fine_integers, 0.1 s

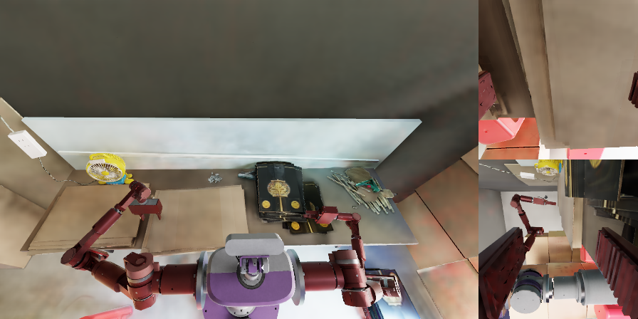R 364 -405 119, 9 99 -5, -1 -5 -100, 46. L 361 553 100, -17 0 -99, 1 -100 0, 91. Camera -93 57 1224, 63 -4 -78, -2 -100 3
36443,-40542,11863,-16215,817,-671,4572,36120,55306,10046,31278,91,-2674,9130

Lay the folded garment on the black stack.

35043,-42335,15659,-16211,809,-679,6747,36105,55319,10053,31276,95,-2661,9195
